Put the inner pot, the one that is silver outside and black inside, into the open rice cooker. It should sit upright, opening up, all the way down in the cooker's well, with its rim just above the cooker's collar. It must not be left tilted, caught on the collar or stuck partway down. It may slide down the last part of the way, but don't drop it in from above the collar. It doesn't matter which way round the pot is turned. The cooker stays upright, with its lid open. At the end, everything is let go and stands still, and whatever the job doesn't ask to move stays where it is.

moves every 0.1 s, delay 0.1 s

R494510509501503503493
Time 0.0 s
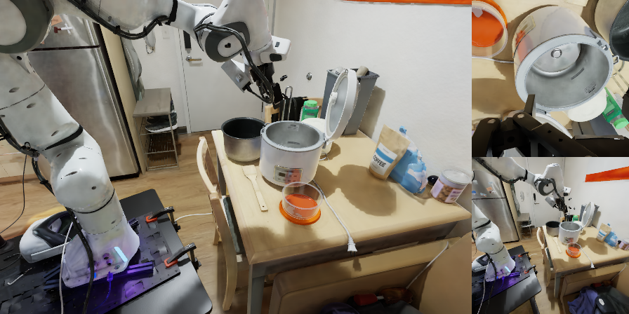C534 R528574444529589534460479589087e403503368

R488520519502507505493
R488520519502507505495
R485524524503508505494
R484526526504510506494
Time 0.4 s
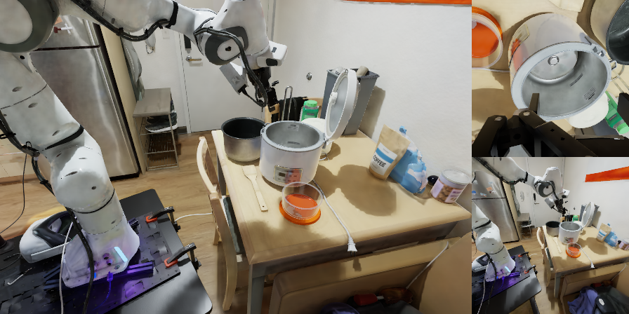C534 R525579448527590533465477591080e404503370

R483527529505511506494
R481529531506511507494
R480530533506512507494
R481530531505512507495
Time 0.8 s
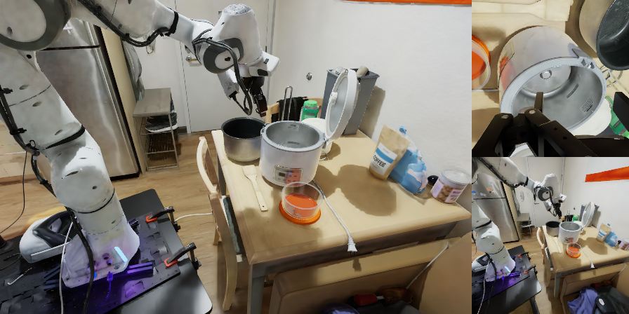C534 R520587456523591534476471593070e406504372

R481530532505512507494
R480531532505512508494
R481530531505512508495
R481531531505512508494
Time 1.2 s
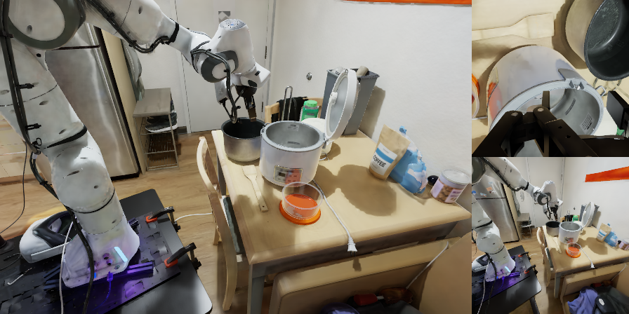C534 R514596465520591535489466594061e409504376

R481531531505513508494
R482531530505512507494
R482532530505513507492
R483532529505512507493
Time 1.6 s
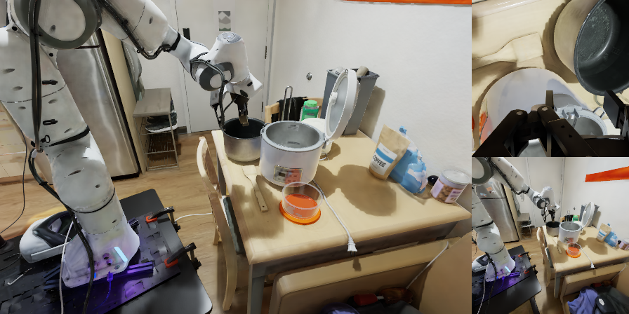C534 R508606474516592537503462593054e413505380

R484530527505511507495
R488524521504509505500
R491520516503508504493
R493517513503507504493
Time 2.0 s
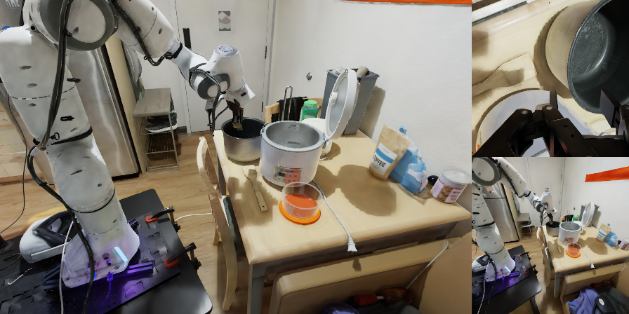C534 R503615481514591538514460591048e417506384

R493514512503507504493
R494512511503506503500
R494510510502505502500
R495508510502504502500
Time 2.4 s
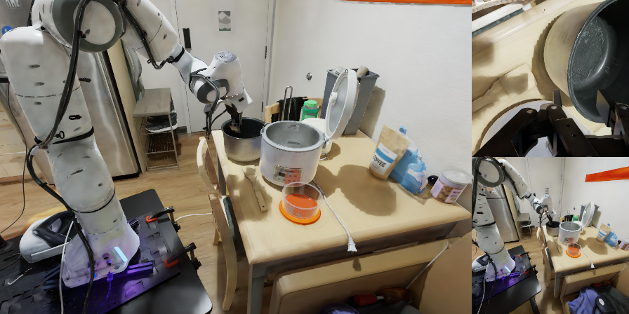C534 R502619484512591539520459589041e419507387

R495508509502504502500
R496507509502504501500
R496507509502504501500
R497505508502503501500
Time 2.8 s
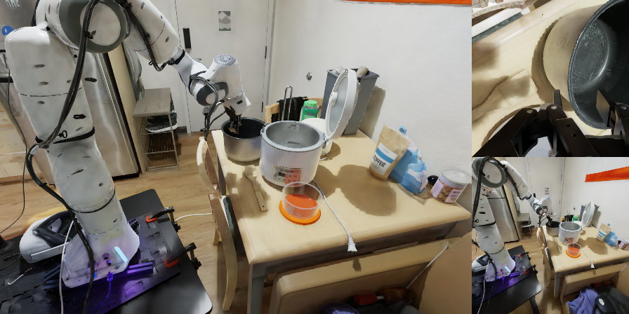C534 R500622486512591539523459588041e420508388

R497503506502503501500
R499501504
R499500504
R499499504
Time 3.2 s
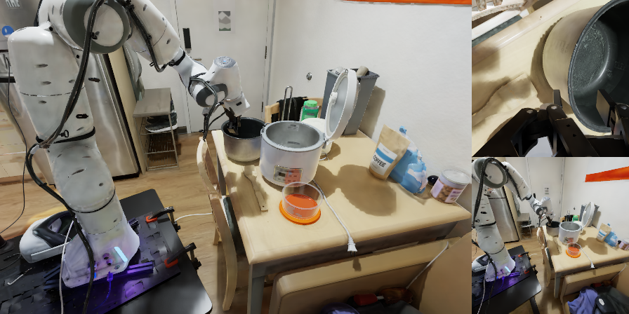C534 R500623487511591540525459588041e421508389

R499499504
R499500503
R499500502
hold
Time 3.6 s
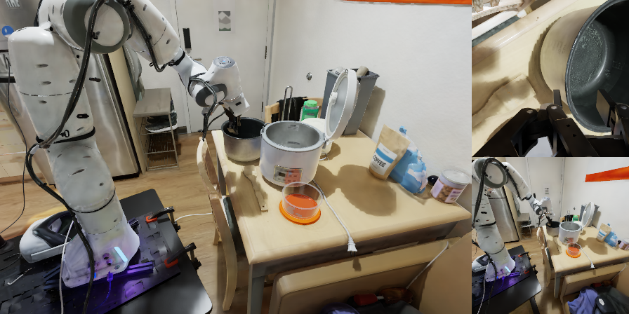C534 R500623487512591541526458587041e421508389

hold
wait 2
R501514503
R503527507
R503527507
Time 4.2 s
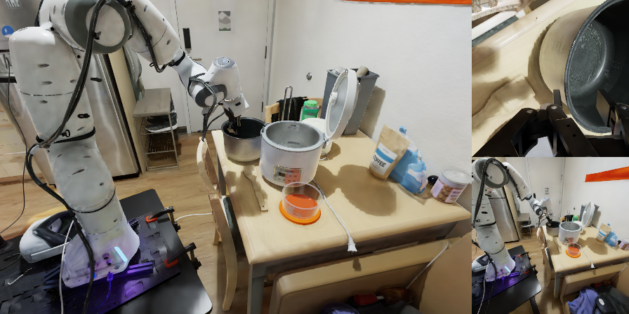C534 R500624488512590541527457586041e422509390

R504531509
R505527511
R506523513
R506519514
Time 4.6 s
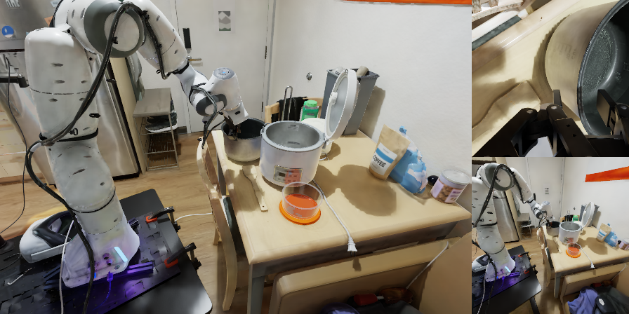C534 R500633489513591540528458586041e426511394

R506516514501497499500
R506513513501497499500
R506510512500497499500
R506509511
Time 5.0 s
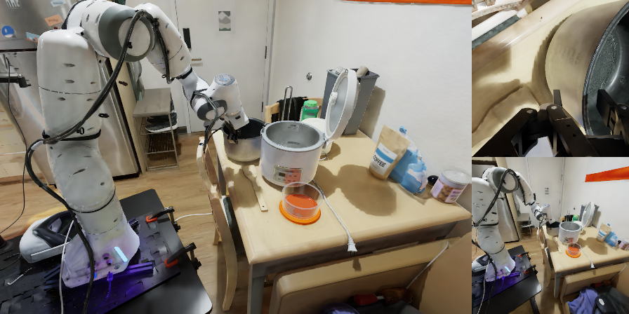C534 R500639491513591540528458586041e429514397

R506508510
R506508509
R507507508
R506504507
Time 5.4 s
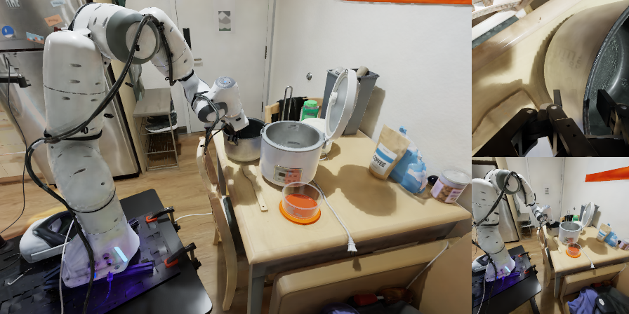C534 R500641493512591540528458586041e431515399

R506502505
R505500504
R505499504
R505499504
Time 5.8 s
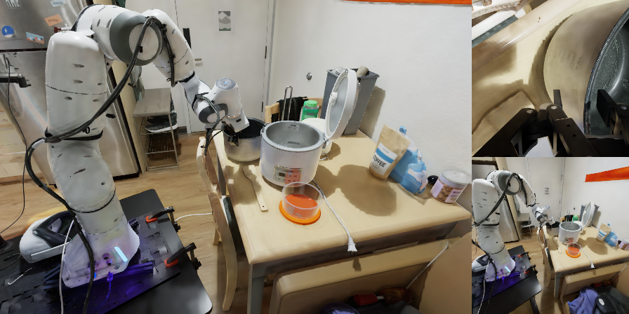C534 R501642494512591540528458586041e432516400

R505499504
R504500503
R503500501
hold
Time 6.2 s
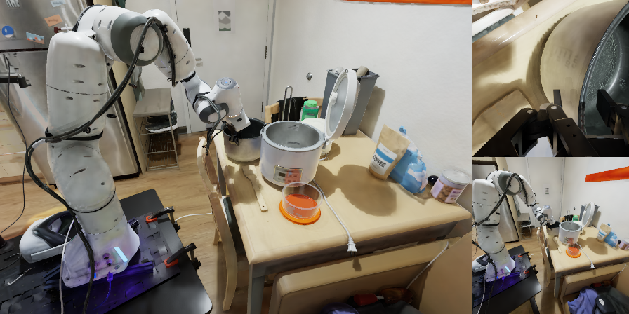C534 R502642495513590541526457586041e432516401

hold
hold
hold
hold
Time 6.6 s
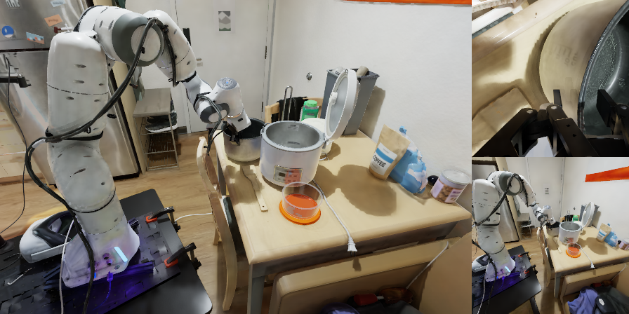C534 R502642495513590541526457587041e433517401

hold
hold
hold
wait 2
R499499500501500501460
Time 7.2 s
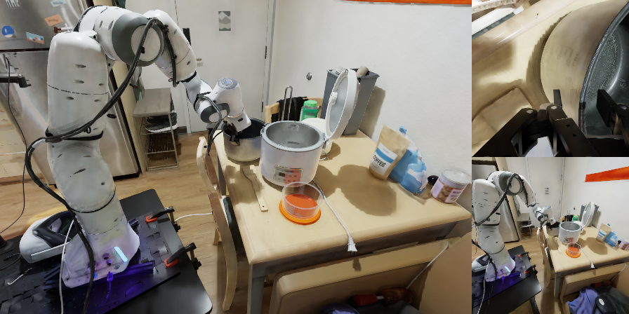C534 R502642495512591540525458587041e433517401

R499499500501500501460
R499499500501500500461
R500499500501500500471
R500499500501500500480
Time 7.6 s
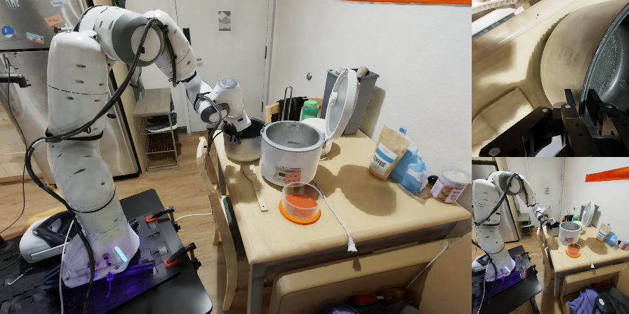C534 R502642495512591540525458587015e433517401

R500498500501501500489
R500498500501501500489
R500498500500500500489
R497491503
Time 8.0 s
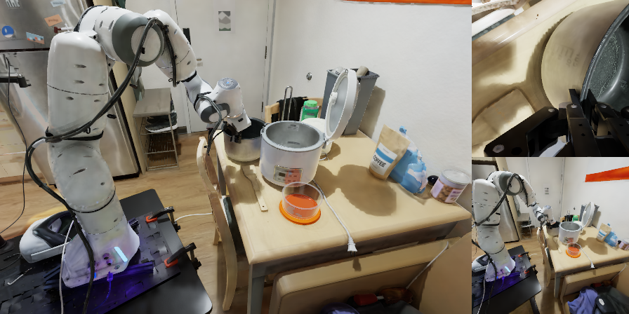C534 R502642495512591541526458587011e433516401

R494483505
R491466508
R489449510
R489433509500503499490
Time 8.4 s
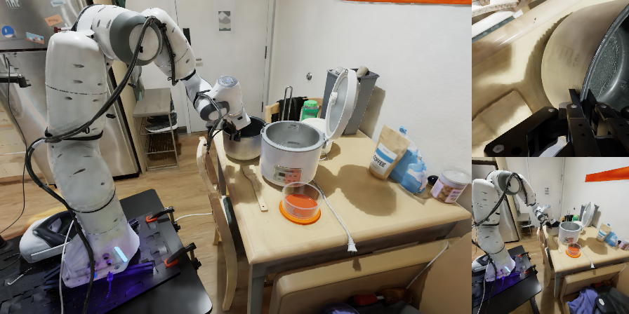C534 R501639496511591541525458587011e431515399

R490423505500505499490
R491419502499507499490
R491418499499508500490
R493420498499509500490
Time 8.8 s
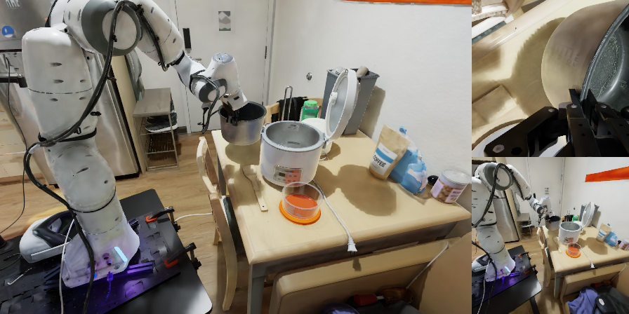C534 R498619499512590541527457586011e422510393

R494421498499509500490
R498423495499509499490
R502424493499509499490
R516433481499509499490
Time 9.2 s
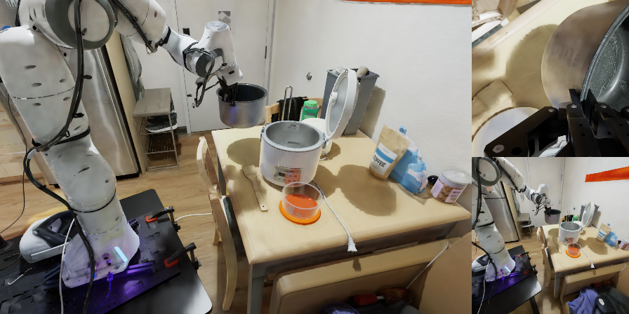C534 R496596499514590540533457584011e414506385

R529442471499510499490
R538462464499509499490
R541478461499509499490
R540490463499508499490
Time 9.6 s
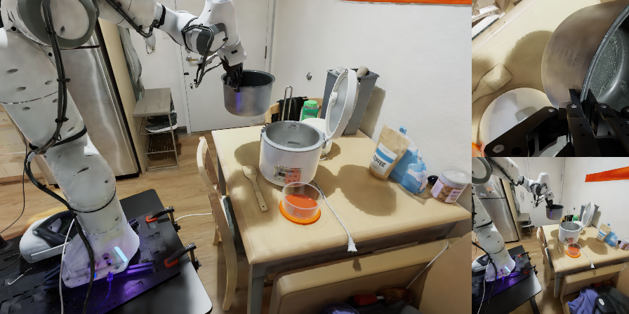C534 R502579492517590539539457582011e410505380

R539496464499506499490
R538497465499505499490
R537497466499505499490
R537498467500505499490
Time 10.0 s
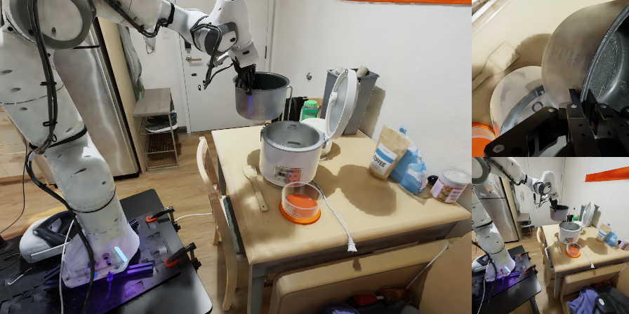C534 R513579480520591537544458579011e411504378

R537498468500505500490
R537499469500505500490
R538500469500505500490
R539501471500504500490
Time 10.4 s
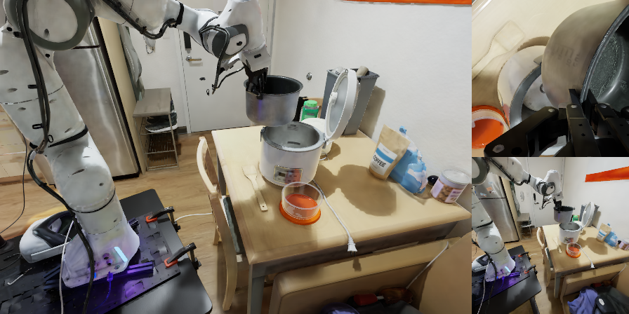C534 R523579469522591536548458577011e412504377

R537501474500503500490
R531501481
R527500486
R523500489
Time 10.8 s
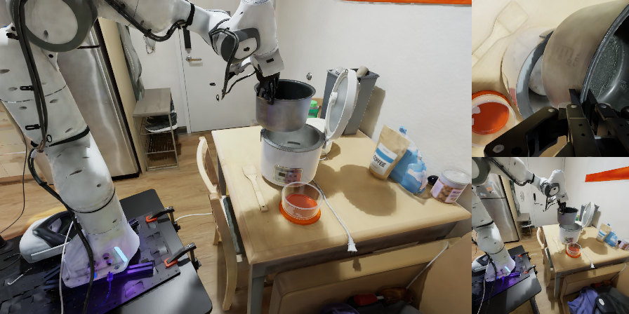C534 R532581460523591535550458576011e415505377

R521499491
R520499492
R518499493
R517498494
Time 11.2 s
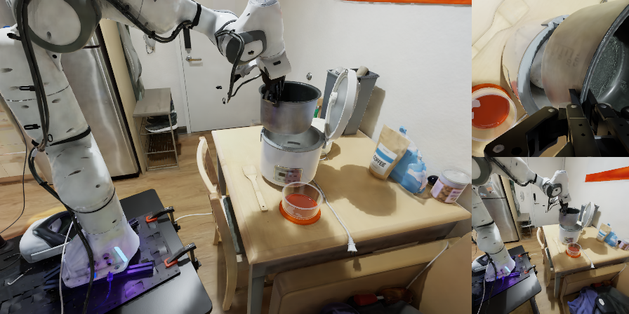C534 R536581456523591535550458576011e417505377

R515498495
R515498495
R515498495
R514498496
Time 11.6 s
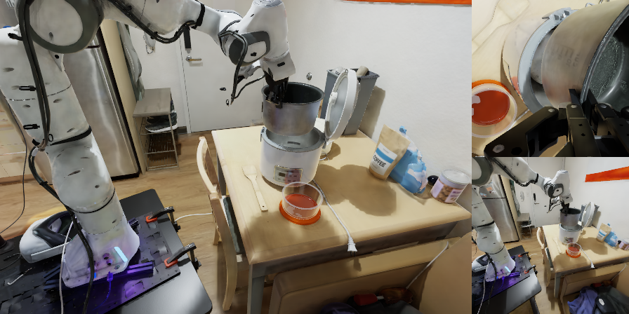C534 R538582454523591535550458576011e418505378

R512498498
R510498500
R508498501
R508498501
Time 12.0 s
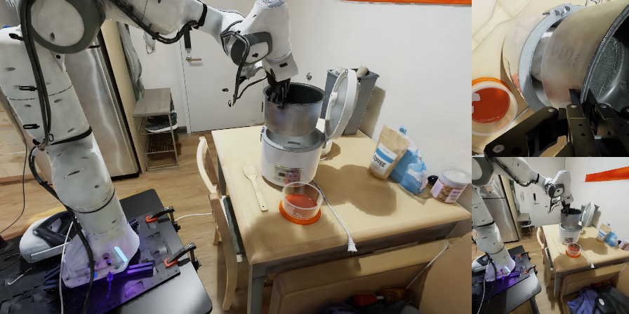C534 R540582453523591535550458576011e419506378

R507498501
R505499501
R502500502
R500500502
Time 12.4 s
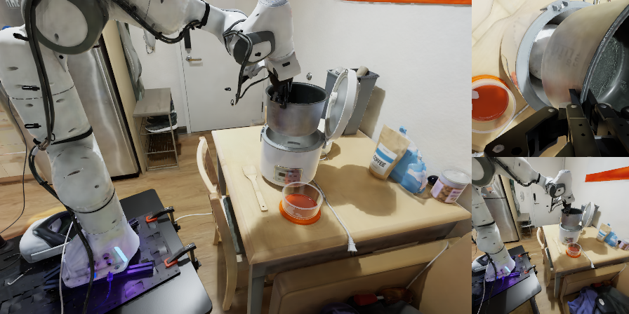C534 R542581453523591535550458576011e420506378

R498500501
R498499500
hold
hold
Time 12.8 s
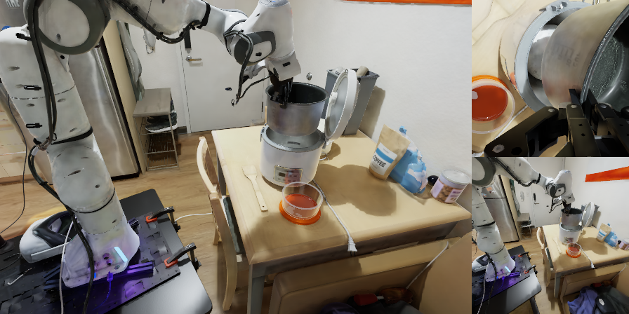C534 R542581454523591535550458576011e420506379

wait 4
R503509499
R507519498
R507534498499501500490
R507547499
R506543500
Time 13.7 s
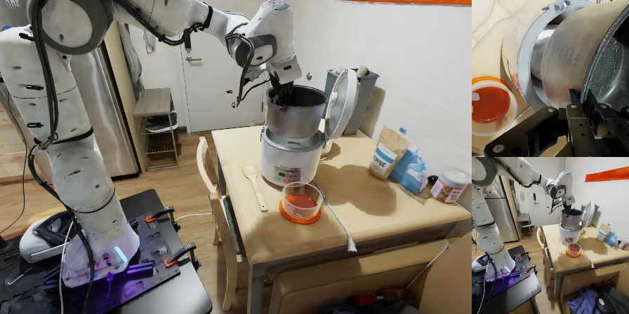C534 R542585453522591535551459576011e422507380

R505545501
R504546501
R503539500
R502540500
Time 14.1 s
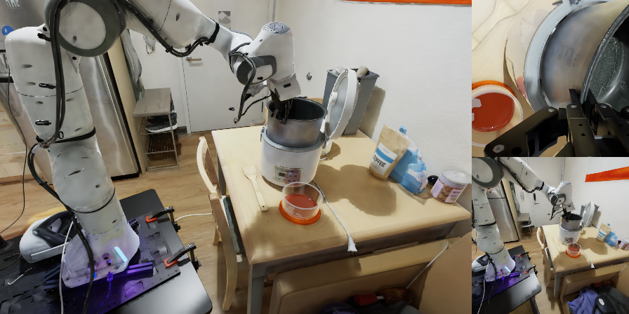C534 R543598453521592534552460576011e425508382

R501537500
R501534501
R501530501
R501525501
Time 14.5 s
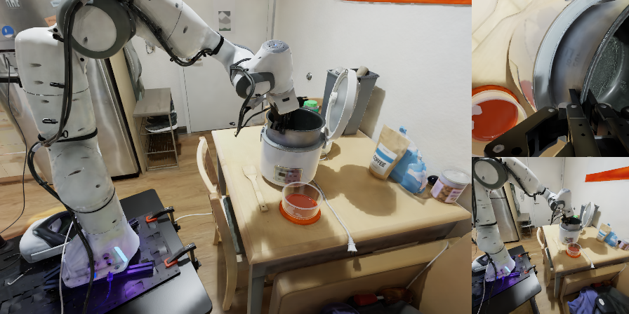C534 R544608453521592534552460576011e428509384

R501521500
R500518500
R500516500
R500515500
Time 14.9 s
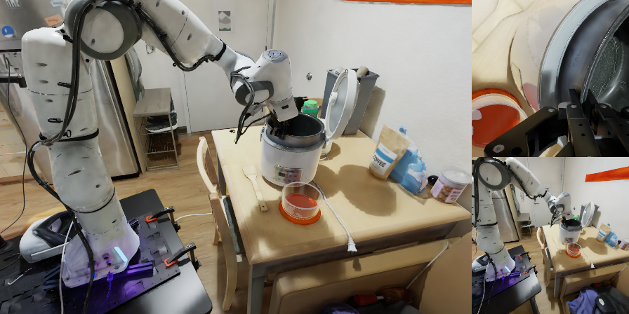C534 R544614453522592534552460576011e430510386

R500515500
R500515499
R500513499
R500510499
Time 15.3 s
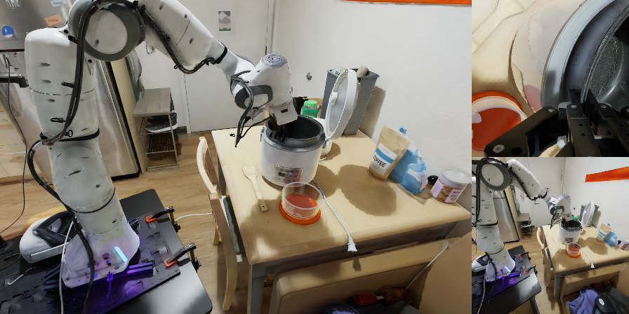C534 R544617453522592534552460576011e431511387

R501508499
R500506499
R500505499
R500505499
R500505499
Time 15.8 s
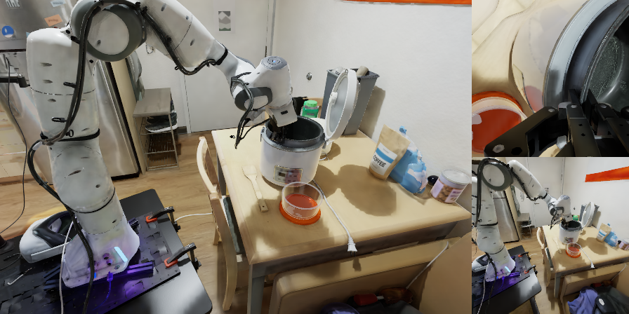C534 R544618453522591534551460576011e432511387

R500505499
R500503498
R501501498
R501500498
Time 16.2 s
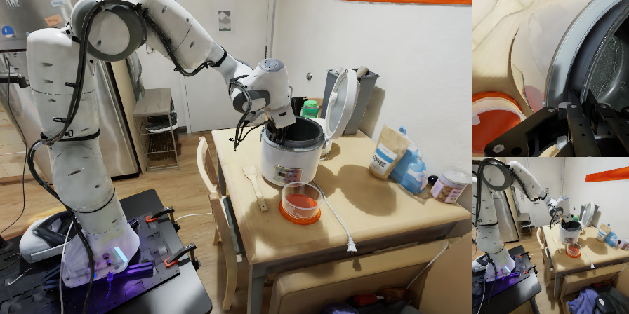C534 R544619453523591534551459576011e432511387

hold
hold
hold
hold
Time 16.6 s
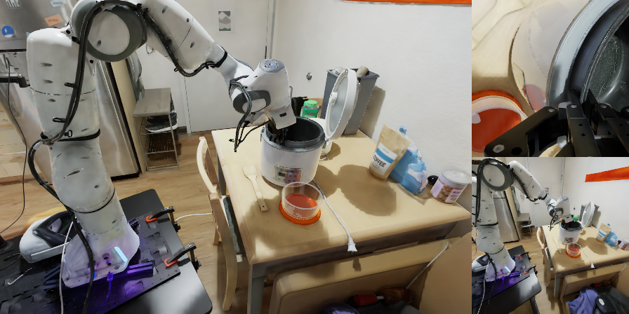C534 R544619453524591534551458576011e432511387

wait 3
R500499500500500500514
R500498500
R500498500500500500510
R499498500
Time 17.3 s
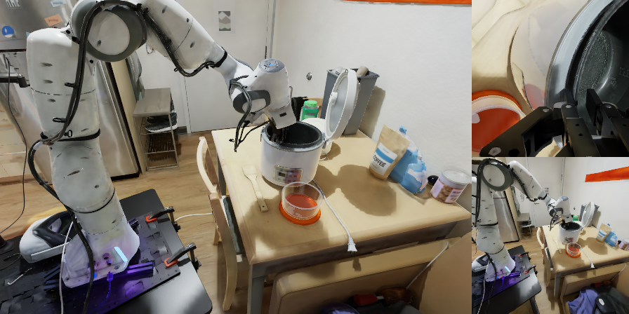C534 R544619453524591534550458576022e432511387

R499497500500500501504
R499496502500500501507
R499495502500500501515
R498497502500500501507
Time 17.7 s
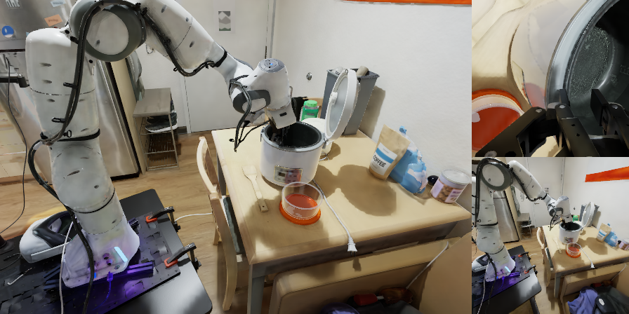C534 R544618453524591535550458575029e431511387

R496487498500500501523
R494476495499500502517
R488459488499500502532
R483448479499500503523
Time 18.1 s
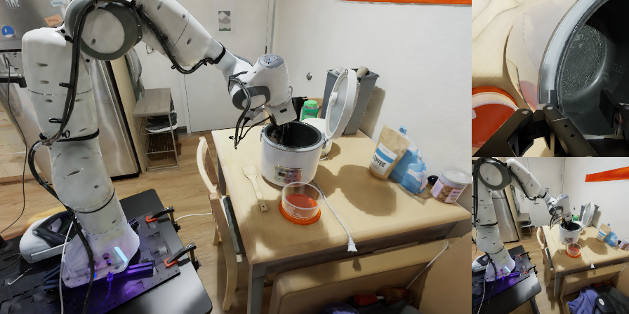C534 R545613453526590536549456575051e429510385

R478442471498500503531
R474441465498501503523
R478462471497501503515
R481483479497502503505
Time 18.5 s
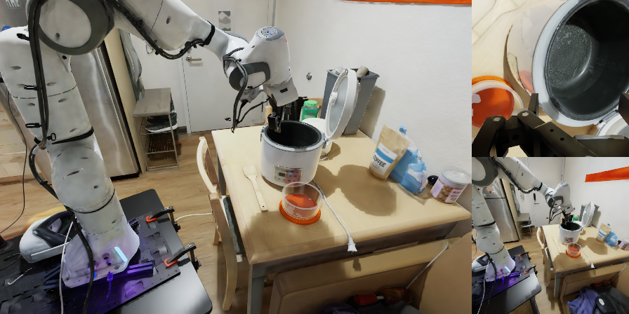C534 R541594448526589537548455575085e421506378

R486502487497502504500
R490511491496502504500
R493513493496501504500
R494510493496501504500
